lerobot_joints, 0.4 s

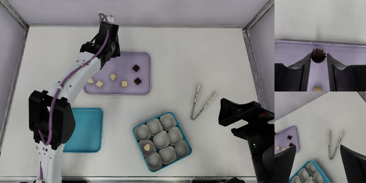R joints 24 42 55 -36 31 34, 254 -266 294, 93 -14 -33, -26 -90 -35, 86. L joints -20 139 117 -28 -15 -18, 575 122 61, 68 1 -73, 4 -100 2, 29. Camera 145 11 760, 32 0 -95, 0 -100 0
{"right_j1.pos": 24.4, "right_j2.pos": 42.4, "right_j3.pos": 54.8, "right_j4.pos": -36.0, "right_j5.pos": 31.5, "right_j6.pos": 33.9, "right_grip.pos": 100, "left_j1.pos": -20.2, "left_j2.pos": 138.7, "left_j3.pos": 117.4, "left_j4.pos": -27.7, "left_j5.pos": -14.8, "left_j6.pos": -17.6, "left_grip.pos": 34}

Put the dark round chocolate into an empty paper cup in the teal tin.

{"right_j1.pos": 24.4, "right_j2.pos": 42.4, "right_j3.pos": 54.8, "right_j4.pos": -36.0, "right_j5.pos": 31.5, "right_j6.pos": 33.9, "right_grip.pos": 100, "left_j1.pos": -25.3, "left_j2.pos": 127.4, "left_j3.pos": 108.4, "left_j4.pos": -24.9, "left_j5.pos": -12.4, "left_j6.pos": -15.3, "left_grip.pos": 10}
